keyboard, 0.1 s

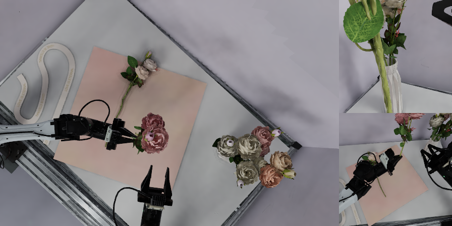R -30 927 -94, 17 -15 97, -98 -13 15, 45. L -98 1003 -5, 97 -2 -25, -25 9 -96, 4. Camera 1350, 0 100 8, 100 0 0

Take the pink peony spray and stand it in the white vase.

R> a7 r6 w9 q2 L> x4
